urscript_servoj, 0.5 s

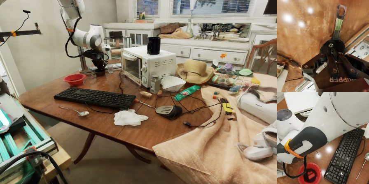R joints 11 54 15 -91 -5 155 6, 648 323 40, 8 22 -97, -30 94 19, 15. Camera 11 -654 417, 66 60 -46, 66 -75 -3
servoj([0.1950, 0.9444, 0.2606, -1.5933, -0.0798, 2.6976, 0.1032])
rq_move(210)

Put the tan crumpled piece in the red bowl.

servoj([0.2320, 0.9809, 0.2306, -1.5431, -0.0828, 2.7075, 0.1137])
rq_move(167)
